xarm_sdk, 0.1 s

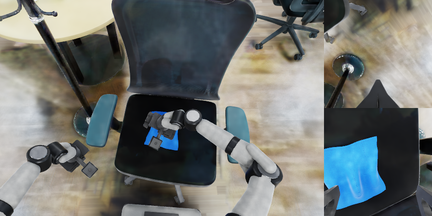R 448 51 170, 8 33 -94, 27 90 34, 89. L 277 338 203, 1 0 -100, -83 56 -1, 0. Camera 44 7 1123, 48 2 -88, 7 -100 1
right.set_servo_cartesian([447.9, 50.7, 169.9, 160.1, -0.9, 164.0])
right.set_gripper_position(840)
left.set_servo_cartesian([276.6, 338.1, 203.3, -179.5, 0.4, -123.8])
left.set_gripper_position(0)

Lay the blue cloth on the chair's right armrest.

right.set_servo_cartesian([436.6, 54.7, 150.2, 166.1, 2.9, 167.6])
right.set_gripper_position(839)
left.set_servo_cartesian([276.6, 338.1, 203.2, -179.6, 0.4, -123.7])
